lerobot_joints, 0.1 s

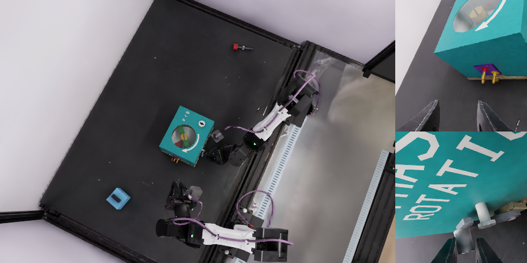R joints 72 109 49 21 35 92, 234 83 51, 75 41 -52, -23 -58 -78, 13. L joints 20 68 34 -20 63 92, 283 244 159, 55 -75 -37, -75 -25 -62, 27. Camera 192 275 1369, 9 -20 -98, -90 -43 0
{"right_j1.pos": 71.5, "right_j2.pos": 109.0, "right_j3.pos": 48.8, "right_j4.pos": 20.8, "right_j5.pos": 34.9, "right_j6.pos": 92.1, "right_grip.pos": 15, "left_j1.pos": 19.7, "left_j2.pos": 67.6, "left_j3.pos": 34.3, "left_j4.pos": -20.3, "left_j5.pos": 62.5, "left_j6.pos": 92.2, "left_grip.pos": 31}

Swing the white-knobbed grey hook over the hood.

{"right_j1.pos": 71.2, "right_j2.pos": 109.2, "right_j3.pos": 47.8, "right_j4.pos": 24.0, "right_j5.pos": 35.3, "right_j6.pos": 91.9, "right_grip.pos": 7, "left_j1.pos": 19.7, "left_j2.pos": 67.6, "left_j3.pos": 34.3, "left_j4.pos": -20.3, "left_j5.pos": 62.5, "left_j6.pos": 92.2, "left_grip.pos": 30}
